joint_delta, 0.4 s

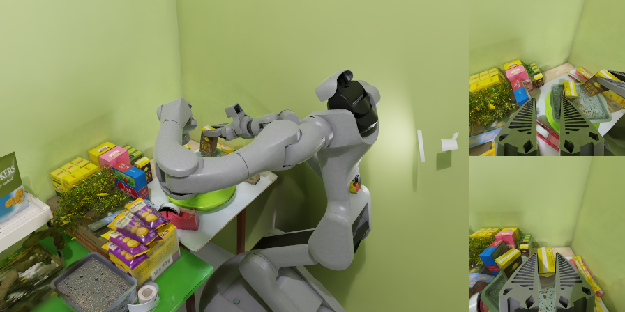R joints -77 6 -29 -147 15 -73 -48, 545 -87 315, 91 -7 -41, -7 -100 1, 44. L joints -19 76 84 -128 -117 47 34, 572 130 334, 58 -34 -74, -51 -86 0, 61. Camera -368 1018 1163, 48 -67 -56, -81 -58 0

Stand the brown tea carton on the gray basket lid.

R485502483491475506513493 L500500500500500500500501
